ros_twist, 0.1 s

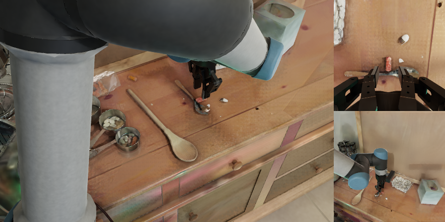R 422 -348 52, 0 0 -100, -100 -6 0, 35. Camera -129 -8 711, 60 -25 -76, -40 -92 -1

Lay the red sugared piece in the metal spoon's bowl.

twist: {linear: {x: -0.002, y: 0.000, z: -0.038}, angular: {x: 0.00, y: 0.00, z: 0.00}}
gripper: {position: 0.023}
